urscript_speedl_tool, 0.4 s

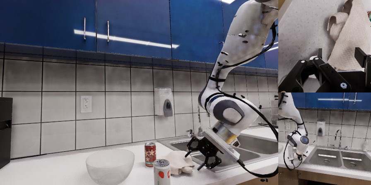R 235 273 637, -59 74 32, -64 -67 38, 65. Camera 310, 0 -8 100, 100 3 0

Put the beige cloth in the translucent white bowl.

speedl(in_tool([0.000, -0.011, 0.013, 0.01, 0.00, 0.00]), a=5)
rq_move(116)
